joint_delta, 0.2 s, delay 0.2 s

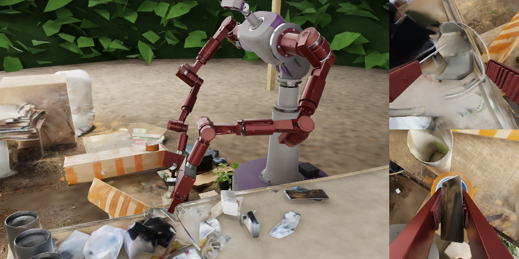R joints -4 91 11 -44 37 42 21, 502 -17 113, 30 22 -93, 59 -81 0, 19. L joints 0 61 -55 -60 -48 66 11, 664 521 337, 39 -15 -91, -36 -93 0, 91. Camera 997 1680 1058, -32 -88 -34, -94 34 0

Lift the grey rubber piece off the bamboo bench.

R485530515580509453455494 L499509504519501487510501
